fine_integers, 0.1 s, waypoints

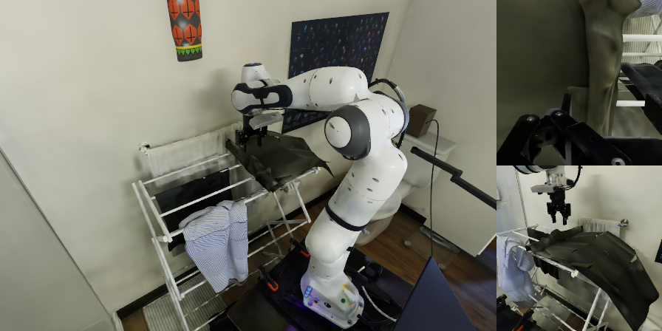R 479 -127 356, 0 1 -100, 19 98 1, 71. Camera -177 556 964, 56 -57 -60, -71 -70 0
47885,-12717,35551,-3075,-31241,-122,7118

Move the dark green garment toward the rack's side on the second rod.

47913,-12782,32885,-3160,-31182,-100,7152
